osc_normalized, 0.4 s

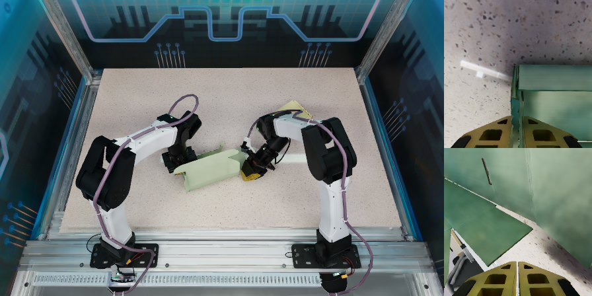R 249 -70 28, -48 59 -65, 12 -69 -72, 0. L 271 144 40, -5 0 -100, 35 -94 -1, 7. Camera -167 7 946, 50 0 -86, 0 -100 0

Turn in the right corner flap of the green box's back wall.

[0.100, 0.049, 0.007, 0.003, -0.004, 0.006, 1.00, 0.000, 0.000, 0.000, 0.000, 0.000, 0.000, 0.89]
